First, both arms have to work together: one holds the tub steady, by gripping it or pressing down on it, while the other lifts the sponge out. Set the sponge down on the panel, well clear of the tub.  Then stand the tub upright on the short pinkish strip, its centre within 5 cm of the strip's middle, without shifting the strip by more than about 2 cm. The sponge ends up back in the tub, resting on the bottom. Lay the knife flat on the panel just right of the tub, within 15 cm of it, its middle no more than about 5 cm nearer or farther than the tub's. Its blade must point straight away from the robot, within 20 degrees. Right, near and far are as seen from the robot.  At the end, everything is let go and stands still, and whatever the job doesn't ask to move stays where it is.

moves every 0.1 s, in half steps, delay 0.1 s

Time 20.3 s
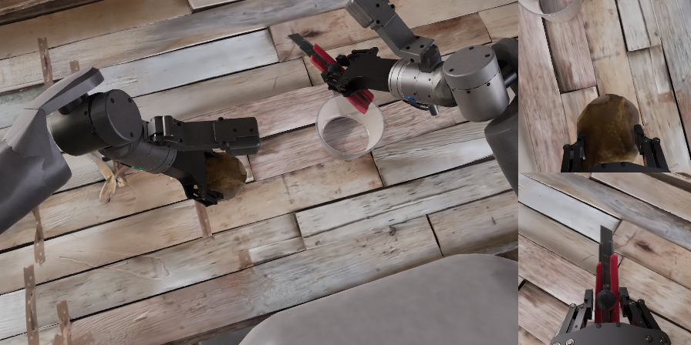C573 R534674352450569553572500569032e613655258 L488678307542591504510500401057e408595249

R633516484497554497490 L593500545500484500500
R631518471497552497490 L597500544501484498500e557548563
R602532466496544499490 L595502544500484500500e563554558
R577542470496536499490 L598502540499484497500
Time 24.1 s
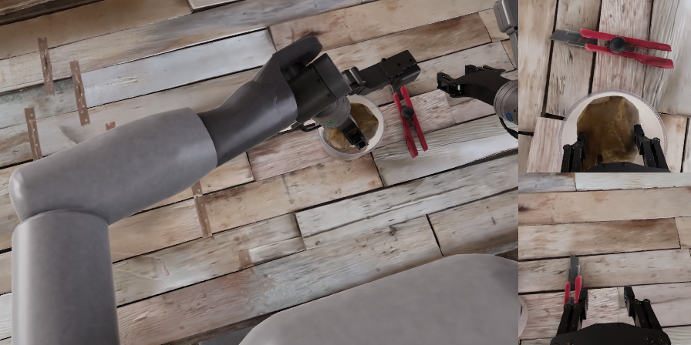C573 R584679351483573566597500525044e634641238 L544695333538590519544500410057e456612280

hold
L500500500500498500514
L501498498500498500511
L497484495498500499507
L495470496
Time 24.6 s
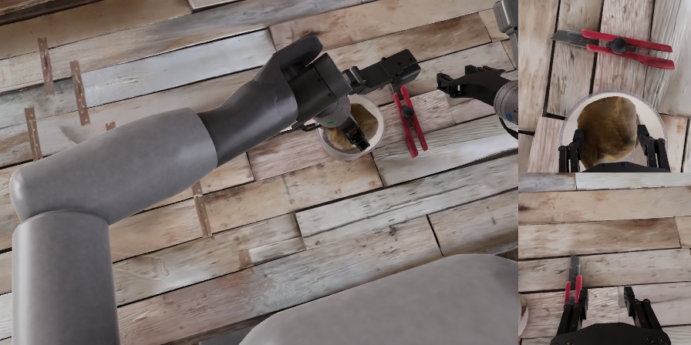C573 R584679350483573566597500525044e634641237 L544694333538590520544501410067e456613280

L482446496
L474430489
L453424483
L437426473e428442483
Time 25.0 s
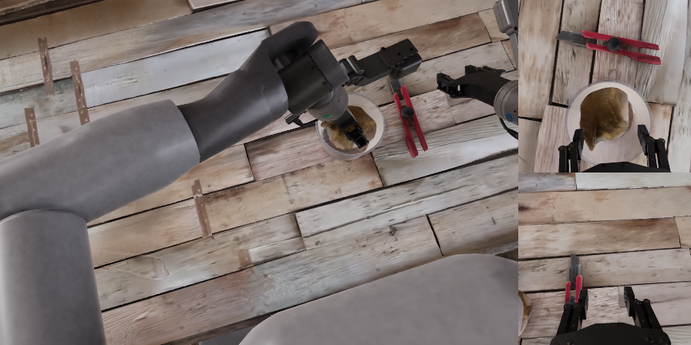C573 R584679350483573566597500525044e634641237 L541684330538591518544499410067e450607279

L435438473e431438480
L439448480
L455464483
L468474488
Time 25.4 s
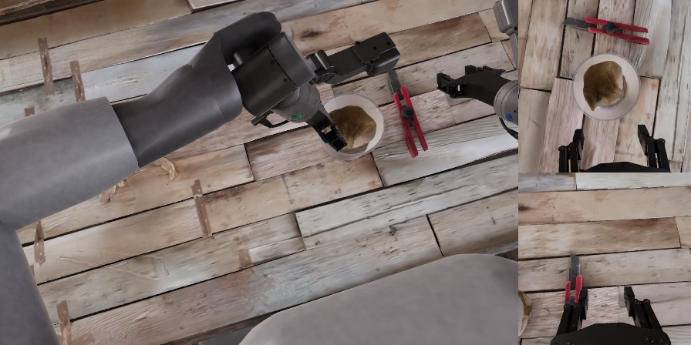C573 R584679350483573566597500525044e634641237 L529672325538590518544500410067e438598275

L485488493e490468492
L494496498e499472497
L495500503
hold
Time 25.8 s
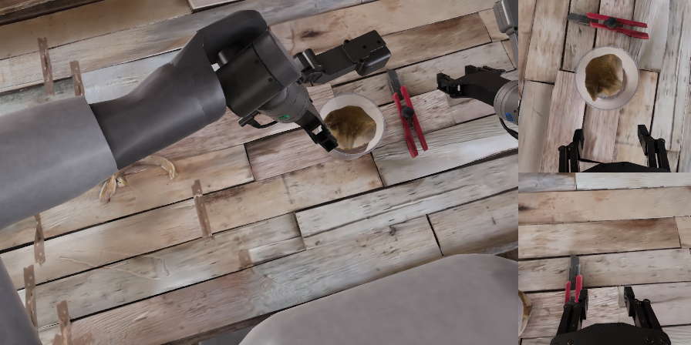C573 R584679350483573566597500525044e634641237 L526670324538590519544500410067e435594274

hold
hold
hold
hold
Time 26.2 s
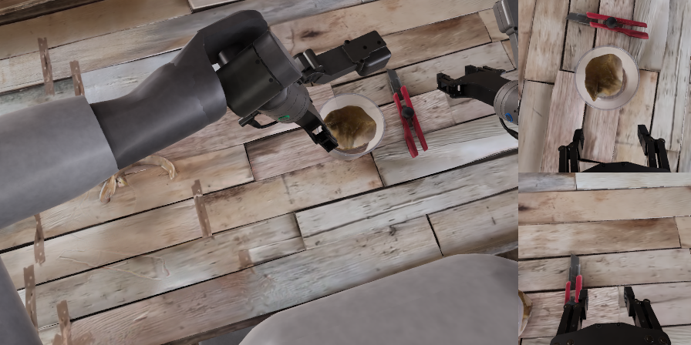C573 R584679350483573566597500525044e634641237 L526670324538590519544500410067e435594274

hold
hold
hold
hold
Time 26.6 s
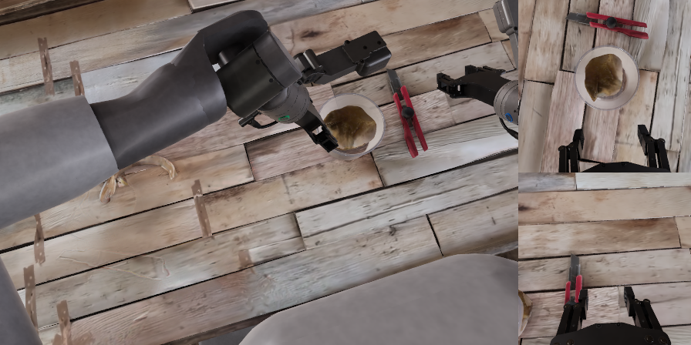C573 R584679350483573566597500525044e634641237 L526670324538590519544500410067e435594274

hold
hold
hold
hold
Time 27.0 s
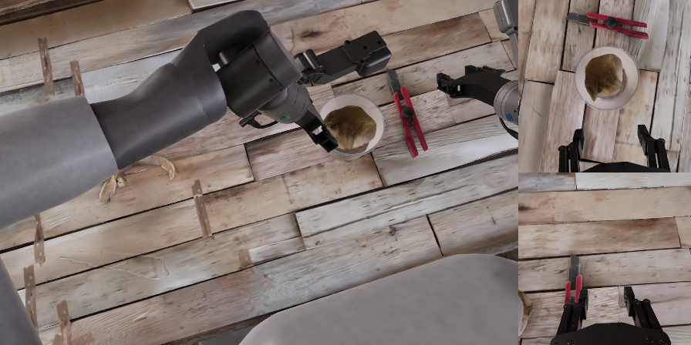C573 R584679350483573566597500525044e634641237 L526670324538590519544500410067e435594274

done
